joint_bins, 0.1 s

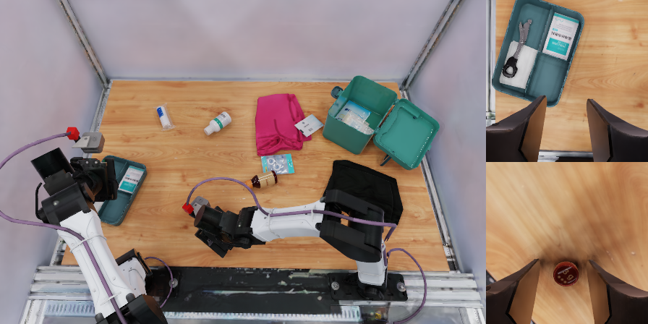R joints 76 111 67 -17 10 16, 124 98 17, 28 42 -86, 84 -54 0, 49. L joints 35 47 54 -56 24 26, 204 380 214, 73 3 -69, 1 -100 -2, 43. Camera -170 18 979, 50 2 -87, 2 -100 -1

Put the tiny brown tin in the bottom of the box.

128 128 128 128 128 128 18 128 128 128 128 128 128 128
